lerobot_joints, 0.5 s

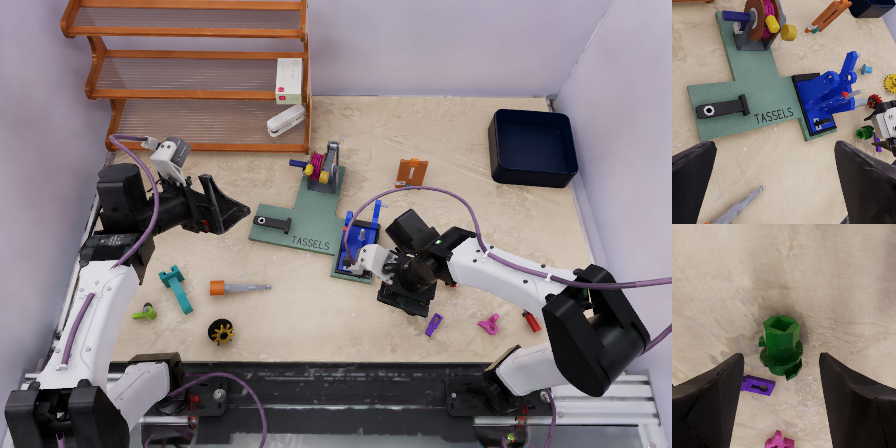R joints 38 82 44 -39 -8 -36, 188 -152 37, 7 25 -97, 97 -25 1, 55. L joints 3 59 43 -14 43 -11, 297 200 218, 67 -64 -36, -45 -74 50, 89. Camera -154 12 966, 48 -1 -88, 0 -100 1
{"right_j1.pos": 38.0, "right_j2.pos": 82.4, "right_j3.pos": 44.4, "right_j4.pos": -39.1, "right_j5.pos": -8.4, "right_j6.pos": -36.5, "right_grip.pos": 62, "left_j1.pos": 3.2, "left_j2.pos": 58.8, "left_j3.pos": 43.5, "left_j4.pos": -13.6, "left_j5.pos": 42.7, "left_j6.pos": -11.0, "left_grip.pos": 99}

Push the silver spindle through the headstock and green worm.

{"right_j1.pos": 38.5, "right_j2.pos": 84.9, "right_j3.pos": 43.6, "right_j4.pos": -36.4, "right_j5.pos": -8.1, "right_j6.pos": -35.5, "right_grip.pos": 62, "left_j1.pos": 3.2, "left_j2.pos": 58.8, "left_j3.pos": 43.5, "left_j4.pos": -13.6, "left_j5.pos": 42.7, "left_j6.pos": -11.0, "left_grip.pos": 100}
